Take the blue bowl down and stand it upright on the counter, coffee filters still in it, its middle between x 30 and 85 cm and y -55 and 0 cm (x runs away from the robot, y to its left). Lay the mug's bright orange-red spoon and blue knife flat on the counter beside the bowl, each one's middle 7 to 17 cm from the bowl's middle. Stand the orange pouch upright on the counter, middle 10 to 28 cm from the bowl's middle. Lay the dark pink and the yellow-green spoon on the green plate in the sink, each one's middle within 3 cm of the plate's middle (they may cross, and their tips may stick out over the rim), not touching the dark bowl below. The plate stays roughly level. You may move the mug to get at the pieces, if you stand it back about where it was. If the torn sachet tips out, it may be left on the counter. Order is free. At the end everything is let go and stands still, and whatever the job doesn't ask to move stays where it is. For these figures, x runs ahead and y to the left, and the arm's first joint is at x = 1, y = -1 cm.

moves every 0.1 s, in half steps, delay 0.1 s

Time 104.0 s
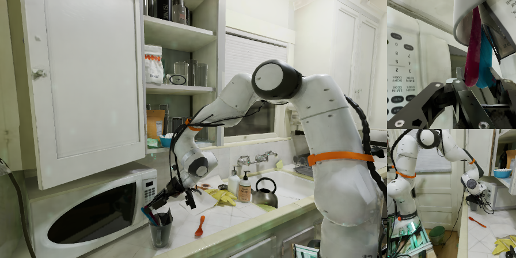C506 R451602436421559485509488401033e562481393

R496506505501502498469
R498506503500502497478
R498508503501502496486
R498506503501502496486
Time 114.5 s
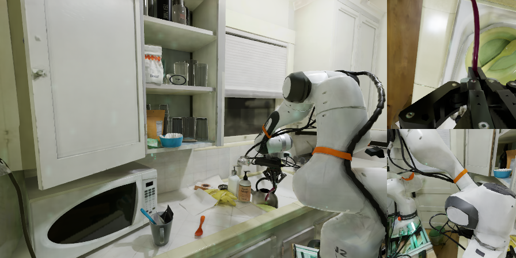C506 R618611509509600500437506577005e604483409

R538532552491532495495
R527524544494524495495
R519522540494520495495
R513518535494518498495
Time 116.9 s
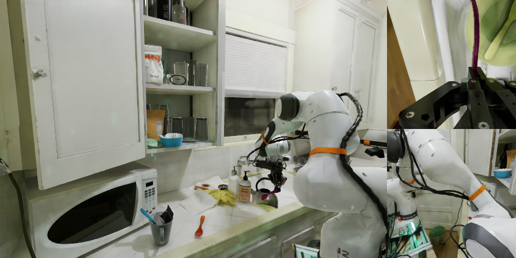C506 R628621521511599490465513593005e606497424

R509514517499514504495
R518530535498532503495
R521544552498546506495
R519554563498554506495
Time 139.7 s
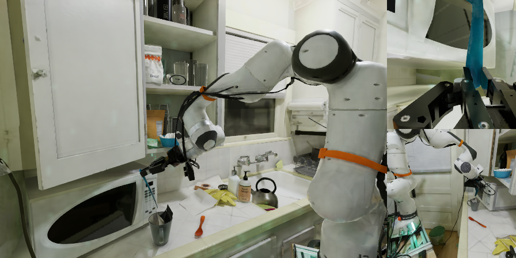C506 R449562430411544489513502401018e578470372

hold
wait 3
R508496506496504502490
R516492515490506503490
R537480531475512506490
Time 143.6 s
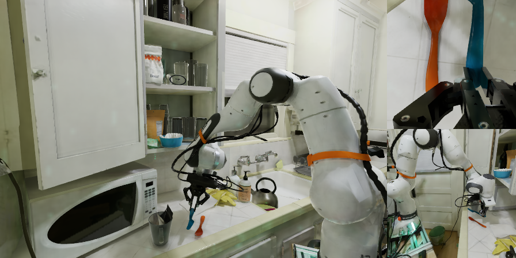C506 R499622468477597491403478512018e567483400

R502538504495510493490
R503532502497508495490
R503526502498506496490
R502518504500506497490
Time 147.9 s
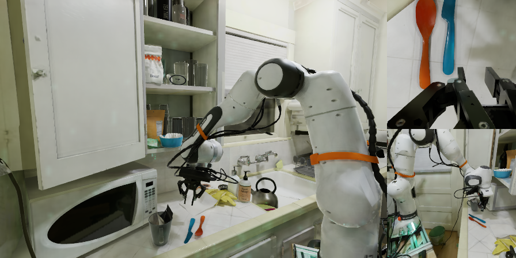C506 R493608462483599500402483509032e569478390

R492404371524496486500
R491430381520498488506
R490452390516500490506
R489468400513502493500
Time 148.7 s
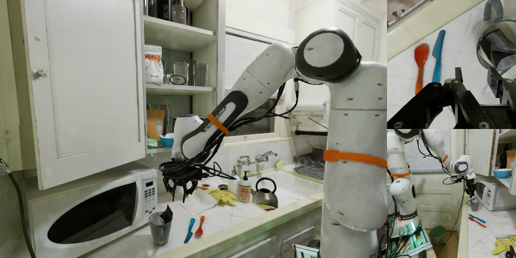C506 R485592433490598515401489502040e579469371

R485502435512500494500
R481512437519496495500
R479524443528492494500
R476532443529490495500
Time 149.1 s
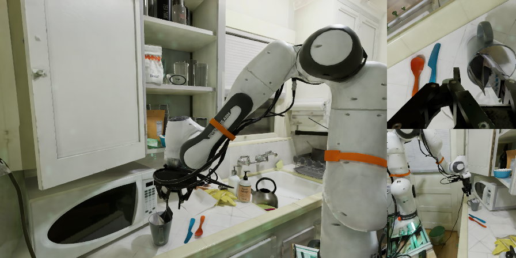C506 R480593423492597522400492499042e578469369

R469548445531486496500
R468554457530484498500
R469556468527484498500
R474544477518490499500
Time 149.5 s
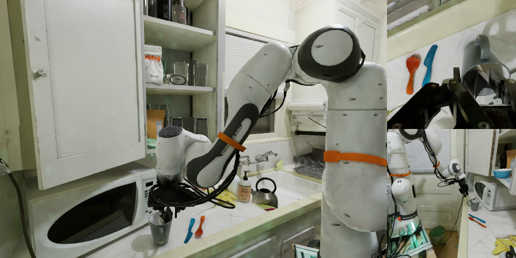C506 R478598415493593537400496491042e575470369

R474538482514490501500
R470530487516492502500
R470526487516492502500
R473524486513492503500
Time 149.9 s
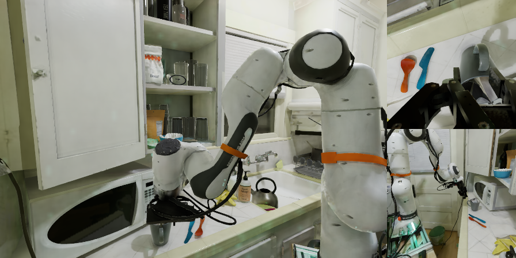C506 R476604413492590544401498486042e571472371

R474522487512492501500
R477520490513494500500
R477520490513494500500
R477520490513494500500
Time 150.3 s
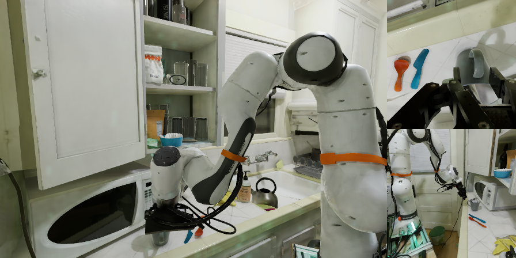C506 R474607411491588547402499482042e568473372

R481516492510496500500
R484510495507498501500
R485504496507498501500
R487502497
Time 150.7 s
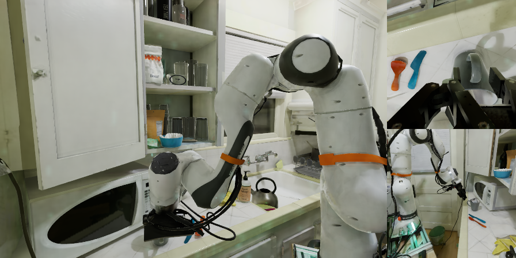C506 R473609411490586550402500481042e565474372

R487502497
R490502497
R491502495
R494502498
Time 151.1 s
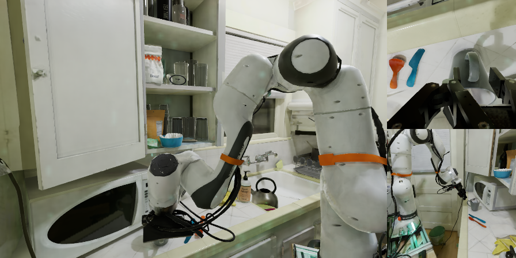C506 R472609411490585551402500480042e565474372

R496502499
hold
hold
hold
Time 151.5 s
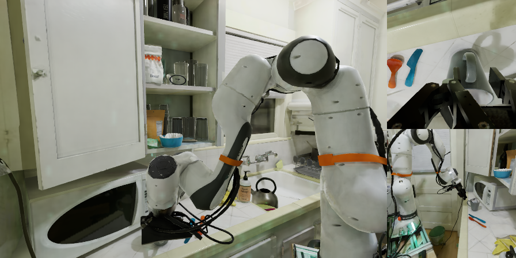C506 R472609410490585552402500480042e564475372

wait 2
R499512507
R498526516
R495548529497498500500
R492562539497496500500
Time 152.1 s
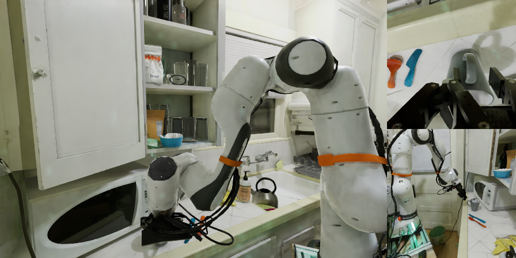C506 R472610411489584553402501479042e563475373

R489566540
R487562533493496502500
R485554526493498502500
R486536515493498502500
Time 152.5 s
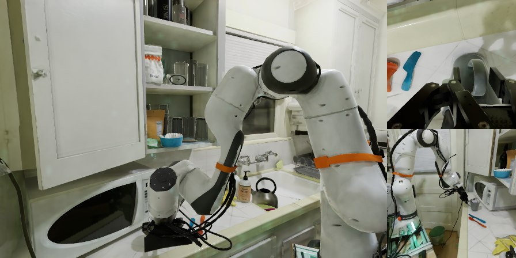C506 R471618416490584554402502479042e557479377

R486530512493498502500
R488526509493498505500
R491524511493498505500
R494522511493498505500
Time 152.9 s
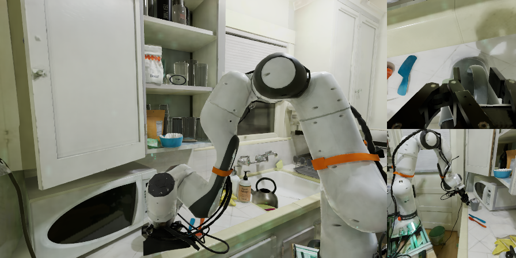C506 R470622418490584554402502479042e554481379

R495516506493498502500
R495510503493498502500
R496508499493498502460
R496506499493498502460
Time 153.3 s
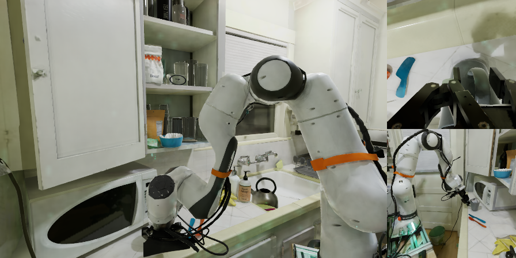C506 R470624420490584554402502479041e552482380

R498506499493498502461
R500504500493498502470
R502504501496498502479
R502502501497498500484
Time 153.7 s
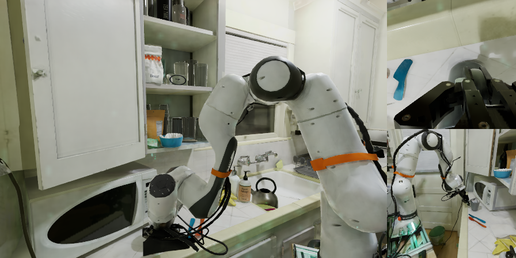C506 R469624419489585552402500478016e552483381

R503502500498498499484
R503502500498498499484
R504502498
R504502498
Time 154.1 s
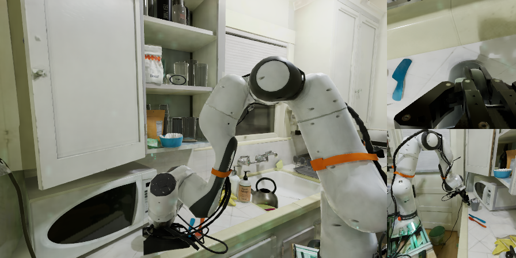C506 R469624420488585551403500478016e552483381

R504502498
R504502498
R504492498
R504482498
R504482498
R504482498
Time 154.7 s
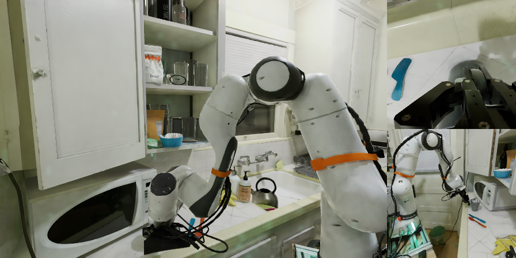C506 R469624420488585551403500477016e553483381

R505482497
R505482497
R505484497
R502484497
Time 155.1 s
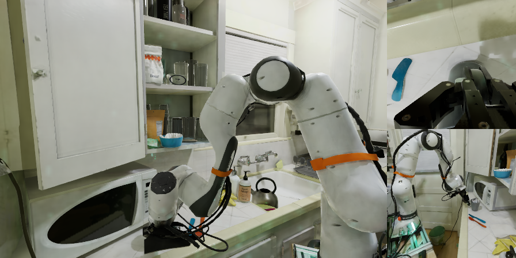C506 R469624420488586550403500477016e553482381

R500484500
R497486500
R497490500
R497494500
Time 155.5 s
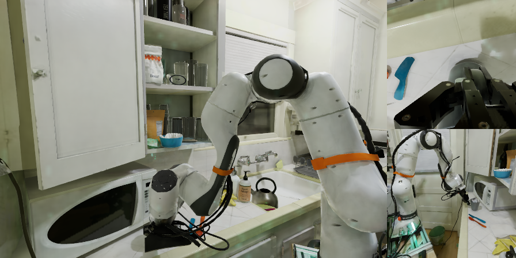C506 R470623419488586550403500477016e554481380

hold
hold
hold
R500502503
hold
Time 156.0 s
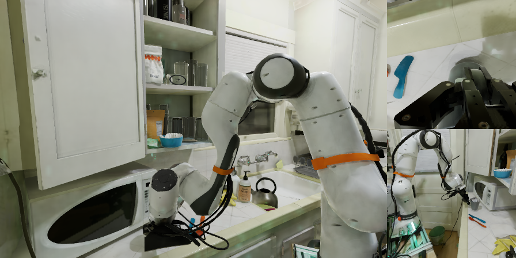C506 R470622419488585551403500477016e554481380

hold
hold
hold
hold
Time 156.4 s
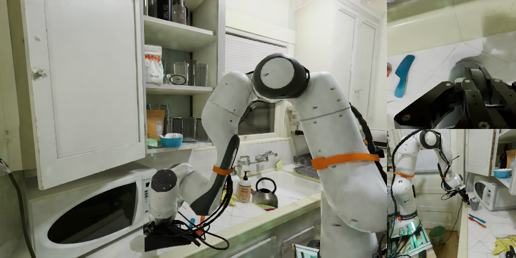C506 R470622419488585551403500477016e555481380

hold
R505502514
R512502527
R528502552
R540502575
R545502576
R546502577498494503490
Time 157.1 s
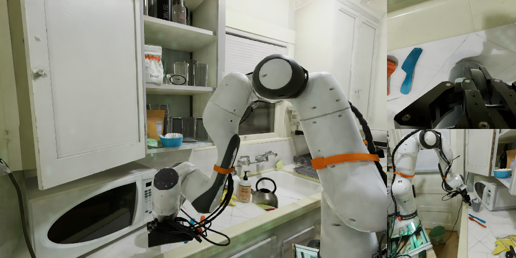C506 R473622426491585552402502480016e555481382

R548500575498492503490
R542498566498492503490
R537496570498492503490
R532496573496492505490
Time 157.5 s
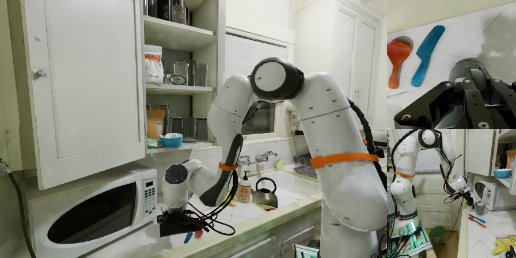C506 R480623438491585552402502480016e557481385

R525496568496492505490
R511496577498490506490
R496496586499488504490
R486500576499488504490
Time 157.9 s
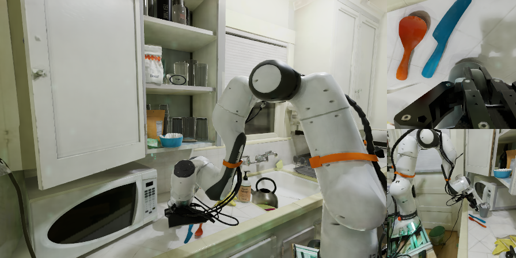C506 R485622449491585552402502479016e559481389

R468506579498488503490
R455512577496488505490
R451516569495488503490
R451518563495490503490
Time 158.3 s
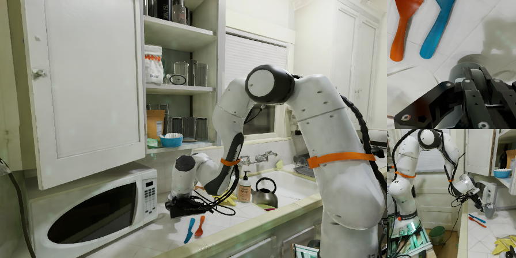C506 R483620461489584553403503476016e559483393

R452518554495492503490
R456516547495492506490
R459514539495492506490
R464514536495492506490
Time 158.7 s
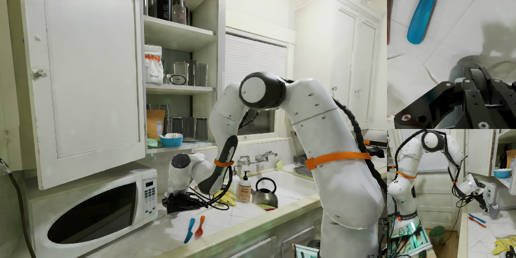C506 R478620468488584552404503474016e556487397

R469512529496494505490
R474512523496494505490
R476516517496494505490
R478520516495494503490
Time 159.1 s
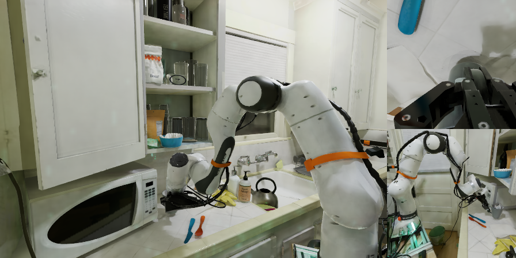C506 R475621472487584552404503472016e555489399

R478524516495494503490
R479524514495494506490
R480520512495496506490
R483516509495496506490
